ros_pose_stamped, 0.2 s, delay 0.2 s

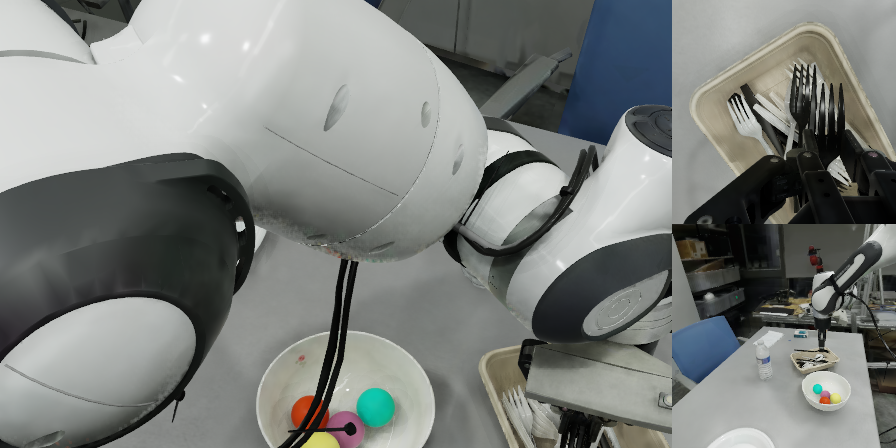R 609 -249 109, -1 -1 -100, -34 94 0, 24. Camera 105 -353 835, 56 43 -71, 61 -79 0
pose: {position: {x: 0.6087, y: -0.2492, z: 0.1090}, orientation: {x: 0.175, y: -0.985, z: 0.002, w: 0.005}}
gripper: {position: 0.0237}

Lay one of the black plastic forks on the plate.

pose: {position: {x: 0.6119, y: -0.2501, z: 0.1075}, orientation: {x: 0.174, y: -0.985, z: 0.001, w: 0.002}}
gripper: {position: 0.0000}
